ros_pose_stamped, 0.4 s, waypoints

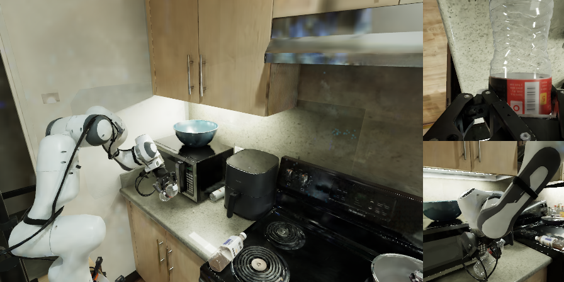R 565 189 135, 16 -44 -88, 98 -4 20, 56. Camera -125 -718 852, 70 62 -35, 67 -75 0
pose: {position: {x: 0.5655, y: 0.1887, z: 0.1354}, orientation: {x: 0.714, y: 0.657, z: -0.091, w: 0.224}}
gripper: {position: 0.0562}

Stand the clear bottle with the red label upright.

pose: {position: {x: 0.5789, y: 0.1745, z: 0.1526}, orientation: {x: 0.594, y: 0.700, z: -0.186, w: 0.350}}
gripper: {position: 0.0165}
